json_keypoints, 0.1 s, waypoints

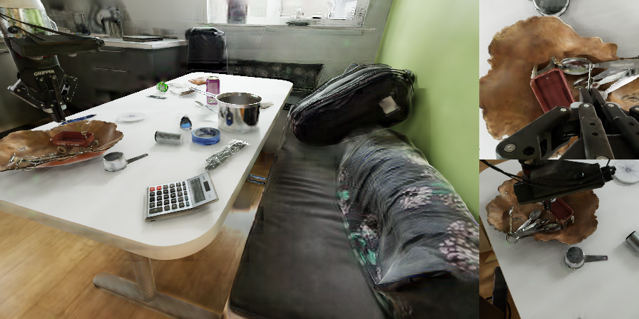R 385 161 128, 2 2 -100, -97 -22 -2, 7. Camera 262 -508 333, 67 55 -50, 66 -75 4
{"arm": {"points": [382.3, 159.2, 248.1, 397.8, 164.3, 128.5, 371.6, 158.2, 127.8]}}

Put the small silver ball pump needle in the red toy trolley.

{"arm": {"points": [388.6, 229.0, 250.6, 396.5, 235.7, 130.6, 380.3, 223.9, 130.5]}}
